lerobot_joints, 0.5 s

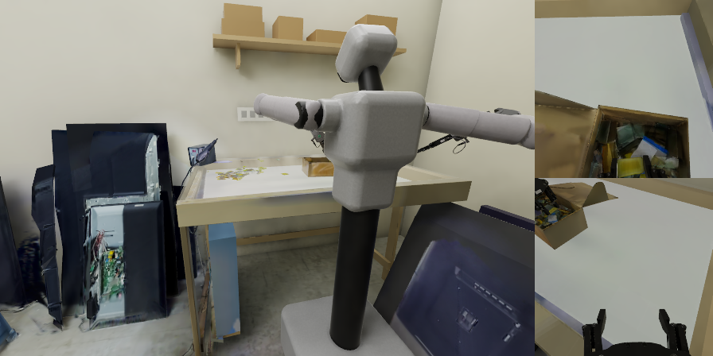R joints -75 47 84 -97 47 18 72, 257 -531 146, 71 39 -58, 48 -88 0, 70. L joints -98 15 106 -79 -74 37 -32, 450 -137 82, 3 -57 -82, -100 -3 -1, 36. Camera -667 509 314, 94 -22 -27, -23 -97 0
{"right_j1.pos": -75.2, "right_j2.pos": 47.1, "right_j3.pos": 83.7, "right_j4.pos": -96.5, "right_j5.pos": 46.9, "right_j6.pos": 18.1, "right_j7.pos": 71.7, "right_grip.pos": 100, "left_j1.pos": -98.1, "left_j2.pos": 14.7, "left_j3.pos": 105.8, "left_j4.pos": -79.5, "left_j5.pos": -74.0, "left_j6.pos": 36.6, "left_j7.pos": -32.5, "left_grip.pos": 51}

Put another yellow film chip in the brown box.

{"right_j1.pos": -75.2, "right_j2.pos": 47.1, "right_j3.pos": 83.7, "right_j4.pos": -96.5, "right_j5.pos": 46.9, "right_j6.pos": 18.1, "right_j7.pos": 71.7, "right_grip.pos": 100, "left_j1.pos": -99.0, "left_j2.pos": 16.2, "left_j3.pos": 105.9, "left_j4.pos": -80.5, "left_j5.pos": -74.0, "left_j6.pos": 37.3, "left_j7.pos": -33.2, "left_grip.pos": 78}
